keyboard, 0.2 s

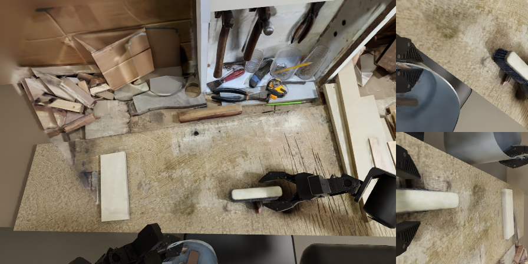R 215 810 91, -79 62 -6, -7 0 100, 68. L -72 784 -66, 50 85 15, 55 -19 -81, 10. Camera 864, -1 93 36, 100 1 0

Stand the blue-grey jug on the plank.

R> d26 r34 w3 L> a7 r52 w13 k2 e3 l2 x10
